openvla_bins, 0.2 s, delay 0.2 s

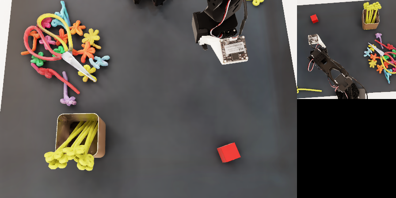R 131 -108 543, 7 35 93, -99 14 3, 18. Camera 561, 0 -24 -97

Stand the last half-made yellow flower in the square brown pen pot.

136 118 132 125 121 100 38
